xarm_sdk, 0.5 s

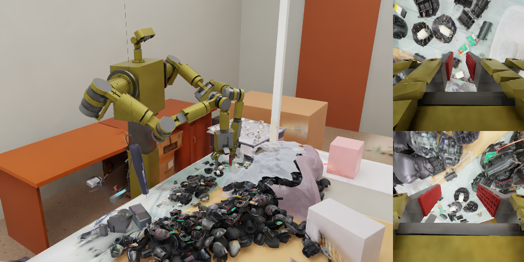R 518 -101 93, -4 16 -99, -81 -58 -6, 66. L 525 56 77, -6 -14 -99, -1 99 -14, 23. Camera 941 -1679 874, -32 88 -34, 94 34 0
right.set_servo_cartesian([517.8, -100.7, 93.1, -176.4, 8.7, -54.1])
right.set_gripper_position(674)
left.set_servo_cartesian([524.9, 55.9, 76.7, -172.1, -3.3, -179.8])
left.set_gripper_position(239)

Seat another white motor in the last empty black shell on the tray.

right.set_servo_cartesian([516.2, -98.8, 91.5, -176.6, 8.9, -54.3])
right.set_gripper_position(689)
left.set_servo_cartesian([550.3, 77.4, 59.9, -179.7, 1.6, -205.2])
left.set_gripper_position(231)
